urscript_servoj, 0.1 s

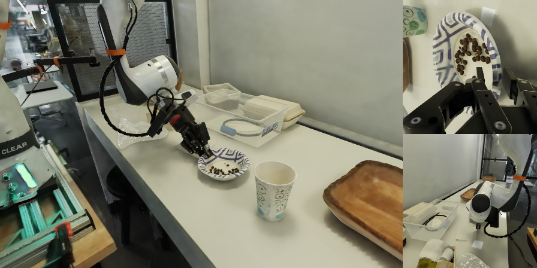R joints -15 28 2 -135 -94 134 68, 441 -232 33, 7 -74 -67, -8 67 -74, 29. Camera 36 -701 428, 57 68 -46, 75 -66 -6
servoj([-0.2552, 0.4909, 0.0264, -2.3647, -1.6406, 2.3414, 1.1790])
rq_move(172)

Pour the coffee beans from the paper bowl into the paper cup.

servoj([-0.2583, 0.5043, 0.0232, -2.3515, -1.6491, 2.3453, 1.1825])
rq_move(170)
